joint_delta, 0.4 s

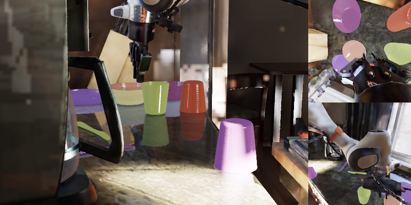R joints 4 12 -37 -125 -1 146 -49, 497 -336 91, 6 -21 -97, -30 93 -22, 29. Camera 479 1007 271, -2 -98 -19, -100 2 0

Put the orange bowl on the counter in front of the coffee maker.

R486544515507530542485499
